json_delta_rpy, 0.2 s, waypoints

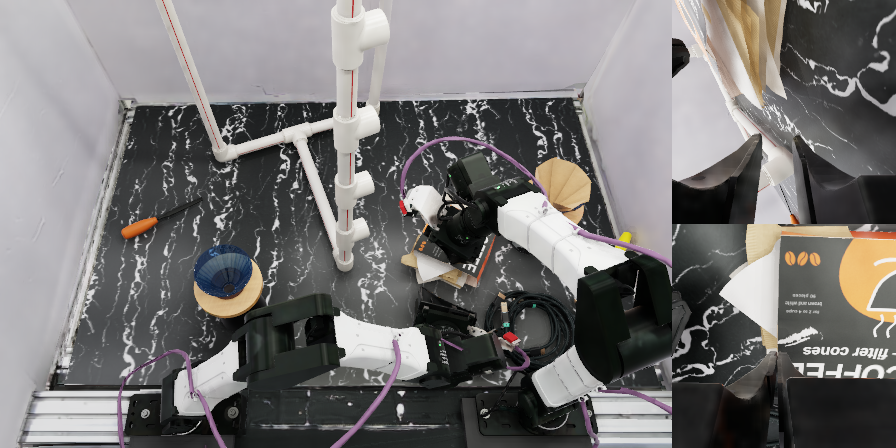R 273 -176 90, 15 33 -93, 91 -43 0, 0. L 203 -127 51, 84 -17 -52, -50 16 -85, 23. Camera -171 20 976, 50 2 -86, 1 -100 -2

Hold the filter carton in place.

{"right": {"position": {"x": -0.6, "y": -0.1, "z": -0.1}, "rotation": {"roll": 0.2, "pitch": 0.1, "yaw": 0.2}}, "left": {"position": {"x": 3.5, "y": -9.5, "z": 2.2}, "rotation": {"roll": -1.8, "pitch": 0.0, "yaw": -0.4}, "grip": 0.27}}
